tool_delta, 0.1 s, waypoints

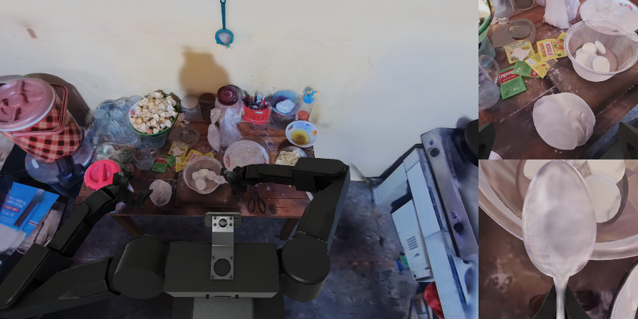R -24 1151 557, -56 81 14, 13 -8 99, 6. L -359 991 474, 49 57 66, 80 0 -60, 99. Camera 1219, 1 86 51, 100 -1 0

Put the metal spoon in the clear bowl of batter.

R519502476501501500494 L500501500500501500500
